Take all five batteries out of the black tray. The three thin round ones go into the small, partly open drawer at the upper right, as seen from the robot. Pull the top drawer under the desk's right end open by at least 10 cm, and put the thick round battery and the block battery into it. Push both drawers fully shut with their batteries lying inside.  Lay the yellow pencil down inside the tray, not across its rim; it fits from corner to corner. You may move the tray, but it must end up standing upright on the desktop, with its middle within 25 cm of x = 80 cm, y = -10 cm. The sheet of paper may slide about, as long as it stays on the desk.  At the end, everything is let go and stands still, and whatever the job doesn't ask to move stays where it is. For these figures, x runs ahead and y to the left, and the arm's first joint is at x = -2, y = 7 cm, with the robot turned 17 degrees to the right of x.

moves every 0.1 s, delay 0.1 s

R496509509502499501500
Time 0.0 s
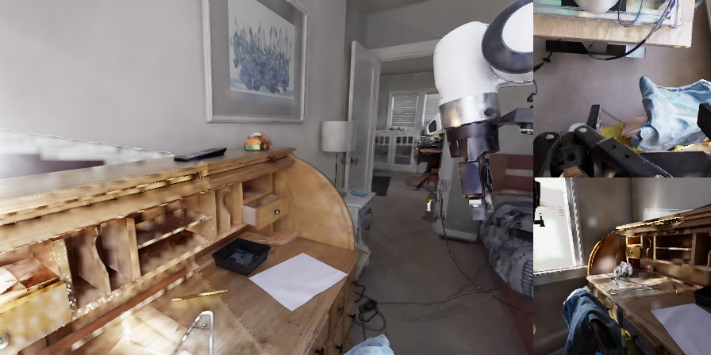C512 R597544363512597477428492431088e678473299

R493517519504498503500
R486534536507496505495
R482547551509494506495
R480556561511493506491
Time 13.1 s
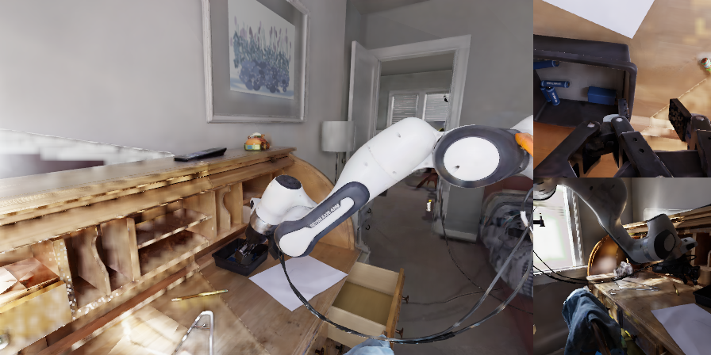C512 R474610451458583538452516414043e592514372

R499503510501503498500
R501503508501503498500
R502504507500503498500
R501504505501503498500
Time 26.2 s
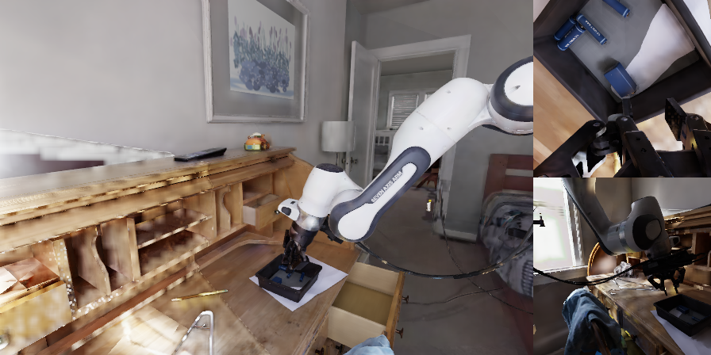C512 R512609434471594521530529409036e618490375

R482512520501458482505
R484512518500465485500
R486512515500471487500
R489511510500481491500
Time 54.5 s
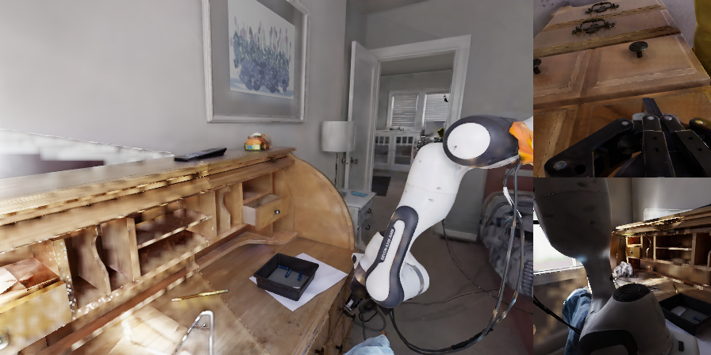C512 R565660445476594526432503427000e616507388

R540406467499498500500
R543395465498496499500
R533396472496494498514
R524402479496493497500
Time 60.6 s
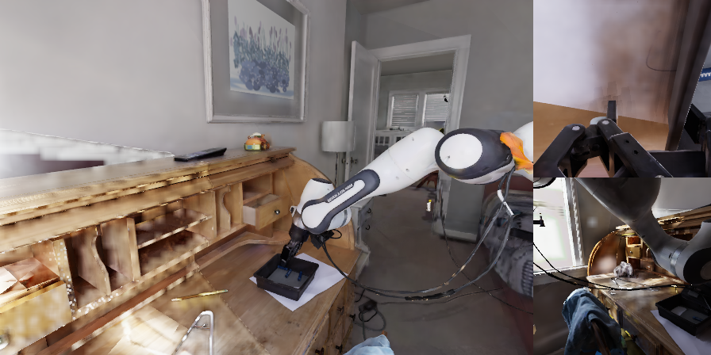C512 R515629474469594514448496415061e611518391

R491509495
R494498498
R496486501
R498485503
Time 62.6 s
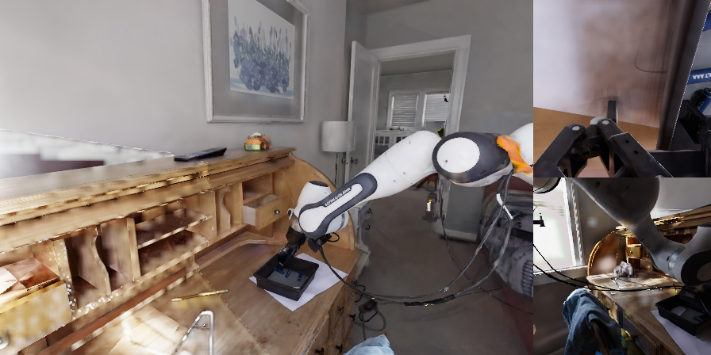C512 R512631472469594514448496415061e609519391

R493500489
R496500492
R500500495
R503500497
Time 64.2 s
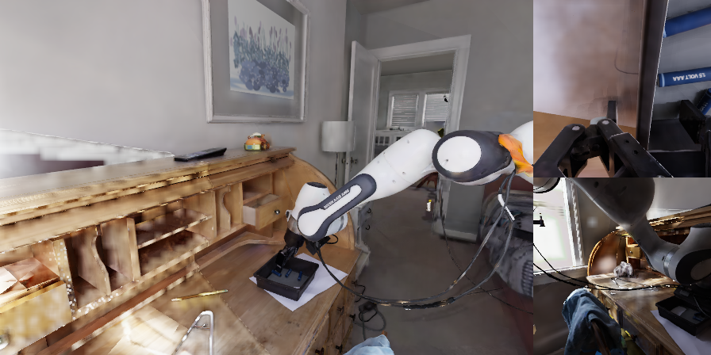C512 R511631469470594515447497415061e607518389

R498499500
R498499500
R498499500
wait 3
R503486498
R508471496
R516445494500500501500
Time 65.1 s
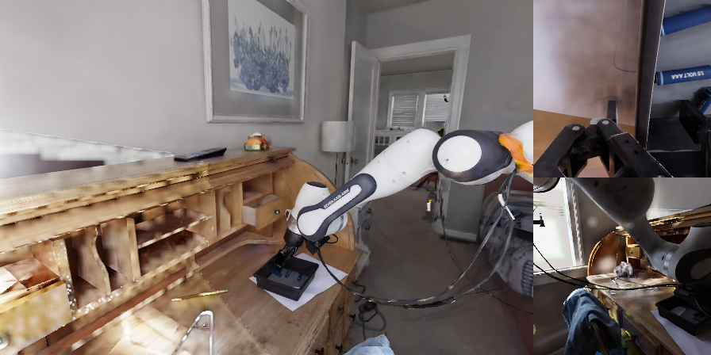C512 R510630469470594516447497415061e608517389

R524424492501500501500
R522412504505500504500
R518408515510500507500
R512411524513500509493
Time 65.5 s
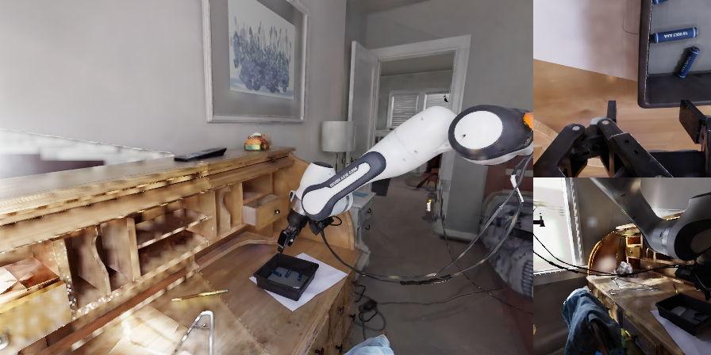C512 R513609472466592521445499416061e613505385

R507417529515500511493
R503432528514499510492
R500444527513498509500
R493474524509498507500
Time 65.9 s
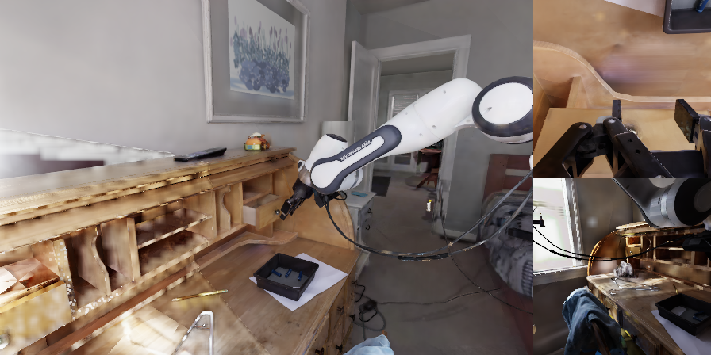C512 R514582482458584535443506418052e618495380

R486499522506497505500
R481519519503497503500
R477530521502497502500
R478528520502497501500
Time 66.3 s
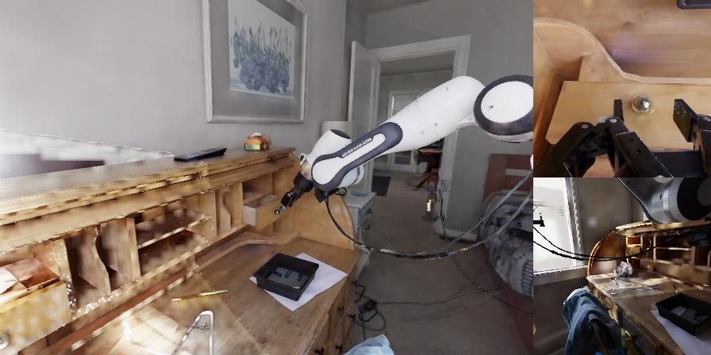C512 R513579486455580539442507419051e618495381

R481522519503497501500
R485513517503497501500
R489506515504498501500
R492502513503498500500
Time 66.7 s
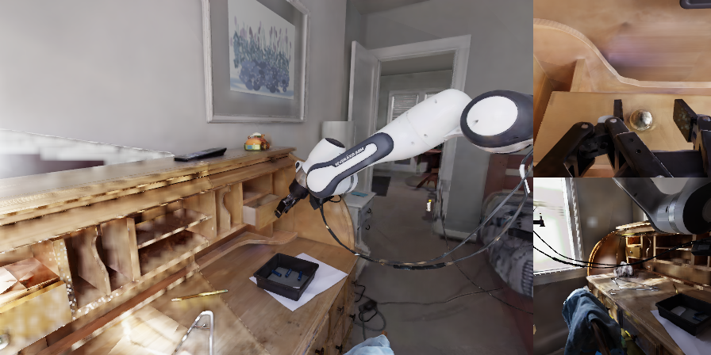C512 R510584488454580538442506419051e616500384

R494502512503498500500
R494503511503498500500
R495504510503498500500
R495505508502498500460
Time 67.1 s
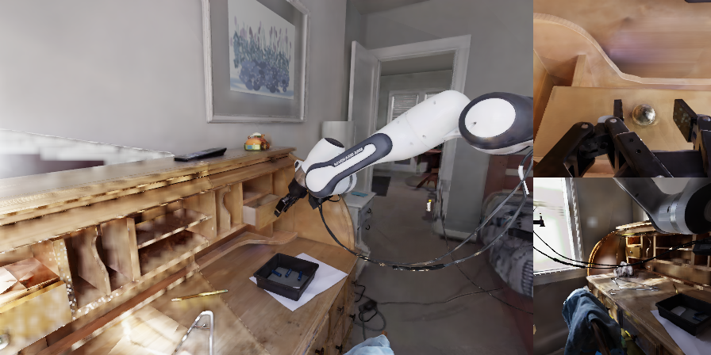C512 R509584489454580539442507419051e615501384

R496504506502498500460
R497502504501499500460
R498500502501499500462
R500498500501500500471
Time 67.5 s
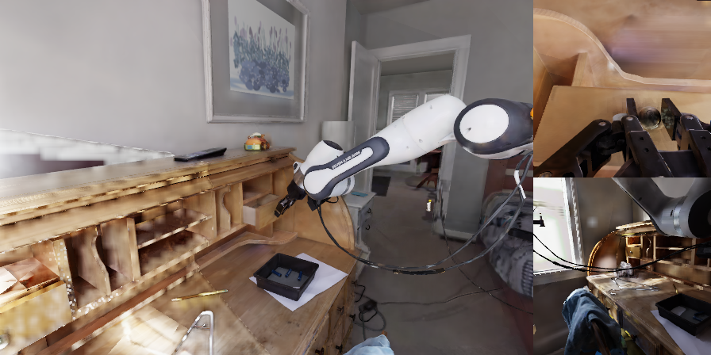C512 R508586491453579539444508418023e614504385

R501498500500500500477
R501498500500500500477
R501498500500500500477
R501498500
R501498500
R501498500
R501498500
R501498500
R501498500
R501498500
R501498500
R501498500
R510498494
R519498489
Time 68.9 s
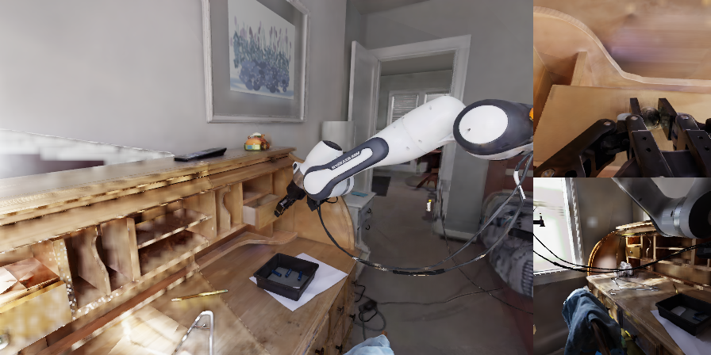C512 R508586491453579540444508417023e615503386

R528498483
R536498478
R534498479
R530498482
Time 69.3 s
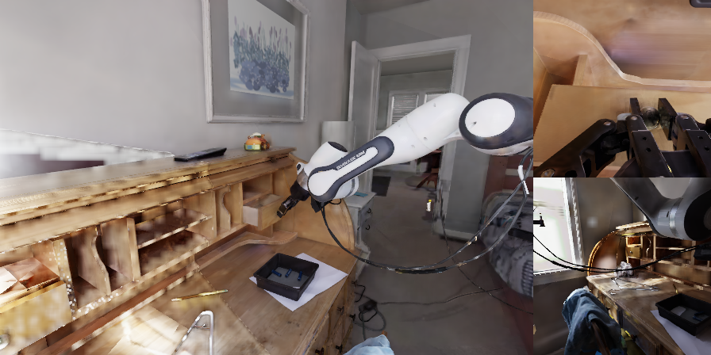C512 R511586489452578540444508417023e617501385

R523498486
R517497490
R514498492
R512498494
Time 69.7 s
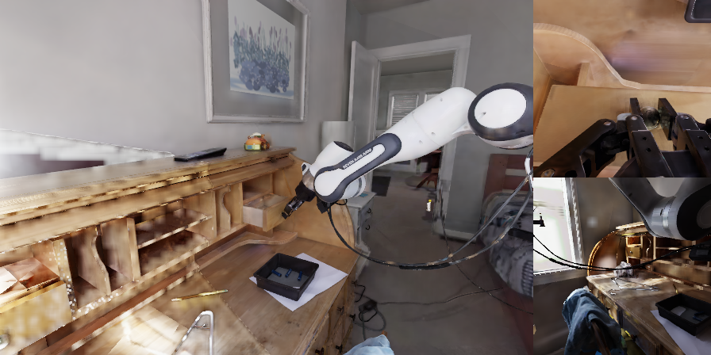C512 R515586486453579540444508417023e620497384

R510498495
R507497496
R504498498500500500522
R501498500500500500522
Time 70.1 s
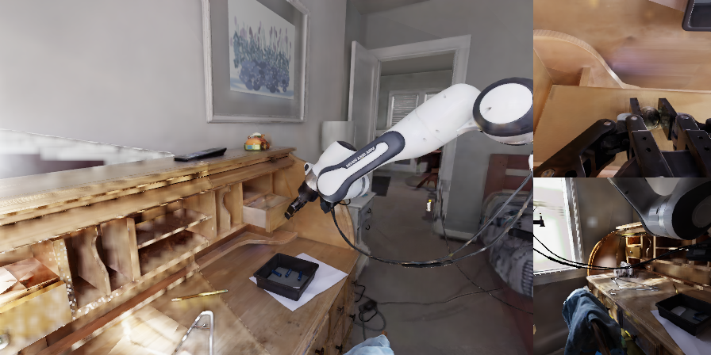C512 R518586485453579539444508417023e621495382

R499498501501500500522
R498502499500500500514
R496509496499500499505
R495511496
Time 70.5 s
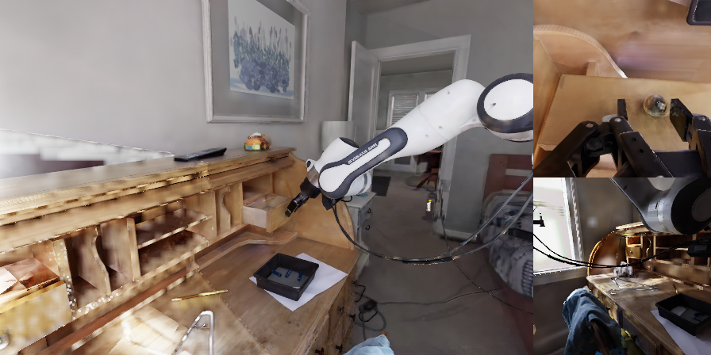C512 R519582486453578541444509418045e622493381

R495509497
R495506500
R496504502
R497503503
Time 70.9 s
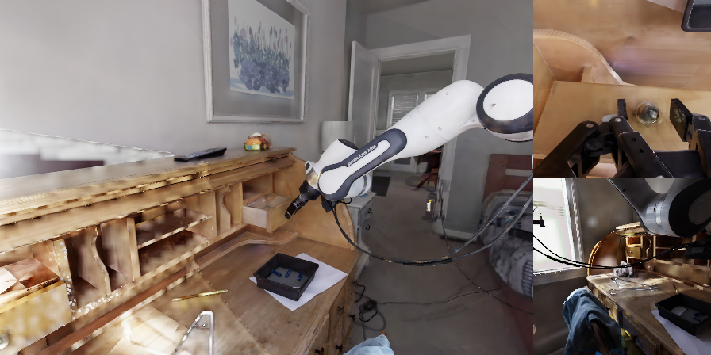C512 R518584484454579540444509417045e621493381

R498502504
R497500504
R497499504
R497499503
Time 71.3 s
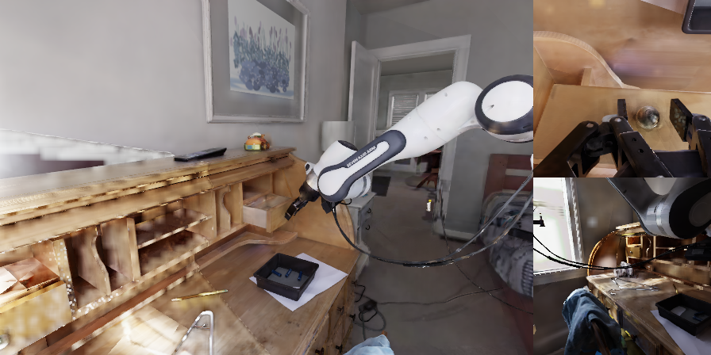C512 R518585484454579540444509418045e621494382

R498500501
hold
hold
hold
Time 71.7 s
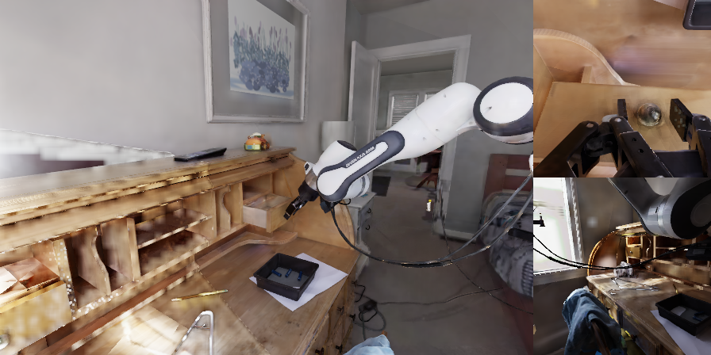C512 R517585485453579540444508418045e621494381

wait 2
R511496491
R520492482
R523498467498502499500
R525503453496503498500
R509524442492507496493
R495542438490509494493
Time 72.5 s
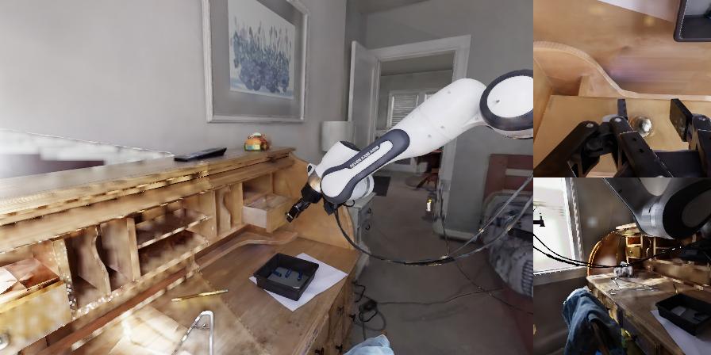C512 R520587479455581538442507419044e620492379

R482555437489511493489
R476562439489511492494
R479556452490510493492
R485549465492509494500
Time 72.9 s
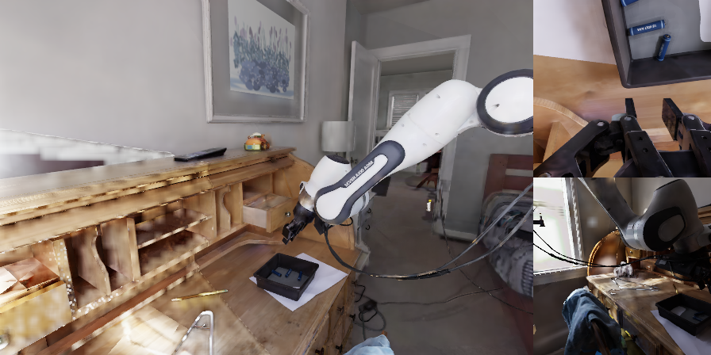C512 R513602460464587533434501425031e612492373

R493531483495506496500
R499517496498504497500
R503506503499502498500
R505501505
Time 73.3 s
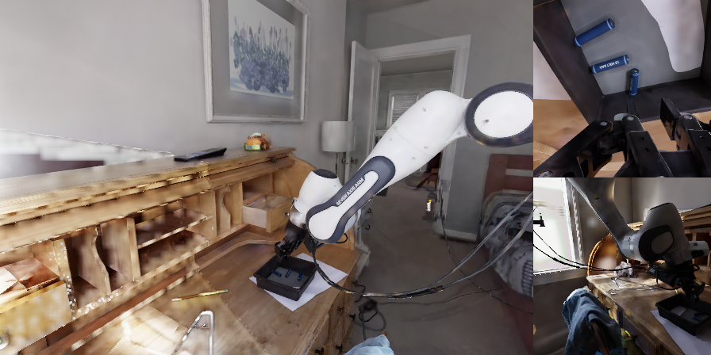C512 R509612453469590530430499429028e605496371

R505500503
R504501501
R504502500
R503502500
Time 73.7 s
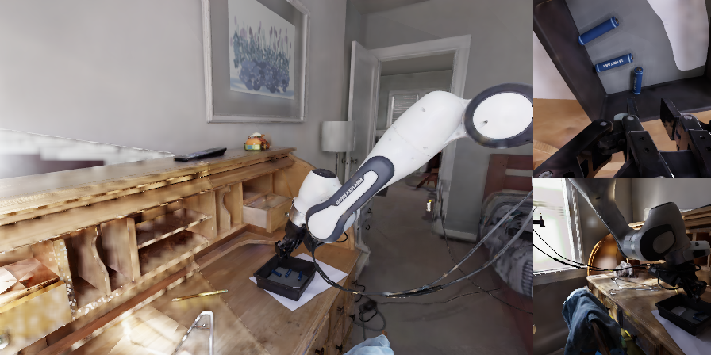C512 R510612454469590530429499429028e605496371

R503501500
hold
hold
hold
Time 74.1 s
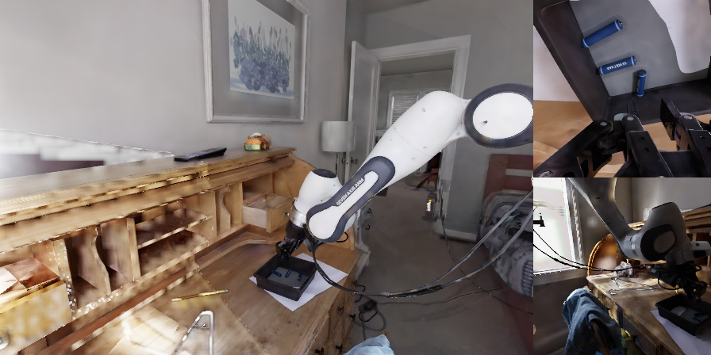C512 R511613454470591530429500429028e605496371

hold
R499500498
hold
hold
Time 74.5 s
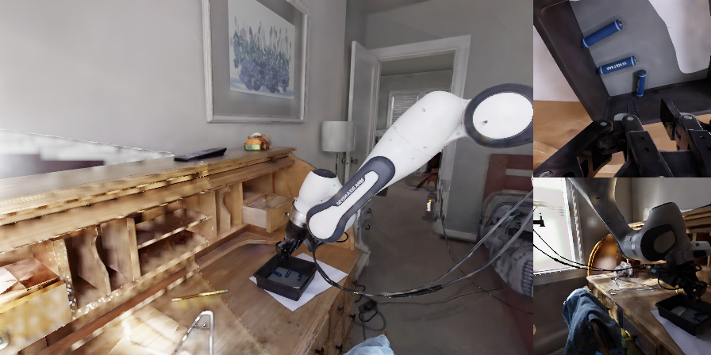C512 R511613454470591530429500429028e605496371

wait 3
R495512503
R490523506
R486533511
R482539515
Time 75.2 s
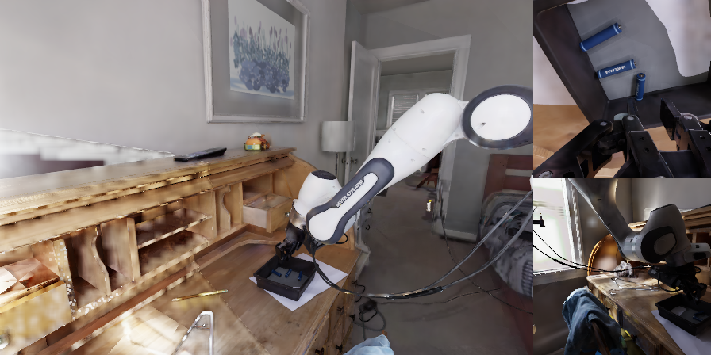C512 R510615454471591529429500429028e604498372

R482535515
R483529515
R485522513
R486518512
